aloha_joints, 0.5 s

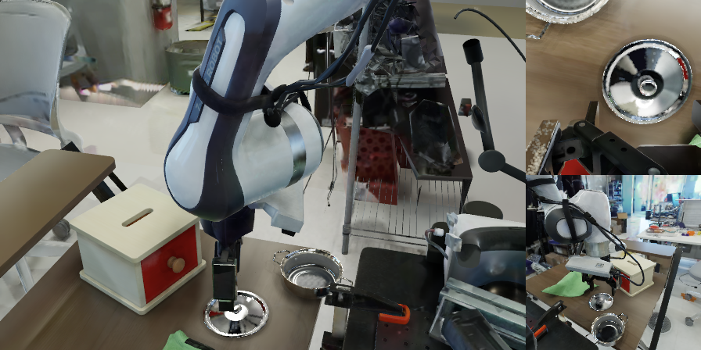R joints -2 40 -10 -124 22 164 -46, 519 -139 43, 1 0 -100, -27 96 0, 87. Camera 285 438 593, 26 -83 -50, -95 -30 0
[-0.041, 0.692, -0.177, -2.170, 0.383, 2.854, -0.799, 0.99]

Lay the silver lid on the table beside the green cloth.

[0.032, 0.504, -0.259, -2.269, 0.315, 2.749, -0.740, 1.00]
